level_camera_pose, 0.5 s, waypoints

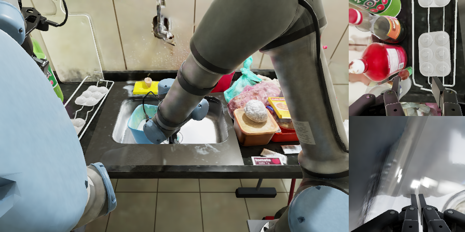R -20 724 568, 3 99 -14, -36 14 92, 4. L -431 332 528, -28 94 21, 94 31 -12, 45. Camera 613, -1 68 73, 100 2 0
R495681392503599486464514592004 L392583382472594521594531488045

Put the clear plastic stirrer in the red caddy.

R495675393503599486464514592000
